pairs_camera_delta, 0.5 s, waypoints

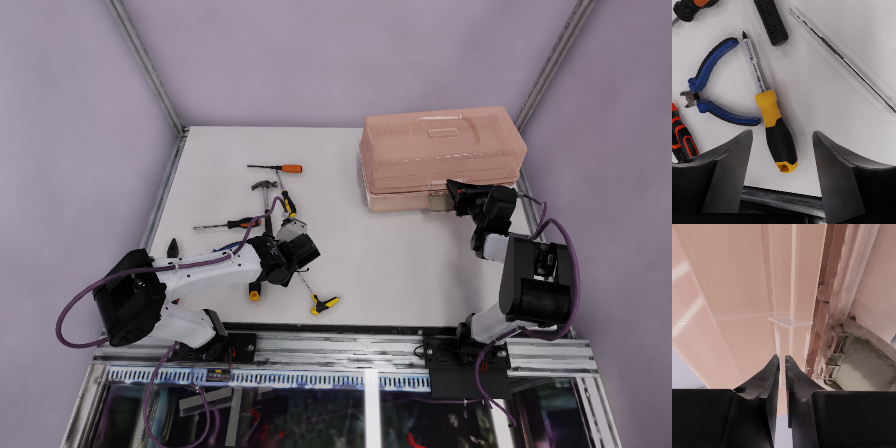R 313 -108 992, -8 -66 75, 4 75 67, 6. L -176 112 952, -21 -9 97, 87 43 23, 57. Camera 944, -1 -52 -85

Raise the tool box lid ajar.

R: position x=-30 y=+82 z=-38 rotation rx=-5.4 ry=+0.4 rz=-0.2 grip=-6 | L: position x=+60 y=-11 z=-18 rotation rx=+9.0 ry=+4.6 rz=+23.7 grip=+1
